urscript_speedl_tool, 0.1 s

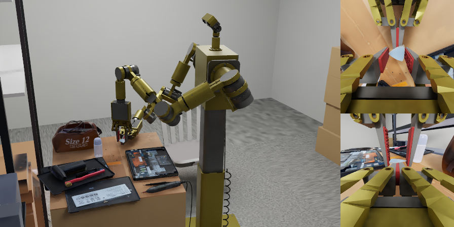R -245 816 1808, -23 16 -96, -97 -1 23, 0. L -248 797 1803, -1 100 0, 98 1 -22, 33. Base. Head 0 43. Camera 852, 0 34 94, 100 0 0

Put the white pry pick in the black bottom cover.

speedl(in_tool([0.006, 0.000, 0.002, 0.00, 0.00, 0.00]), a=5) # right
rq_move(255) # right
speedl(in_tool([0.000, 0.000, 0.000, 0.00, 0.00, 0.00]), a=5) # left
rq_move(163) # left
set_base([0.000, 0.000, 0.00])
set_head([0.00, 0.00])
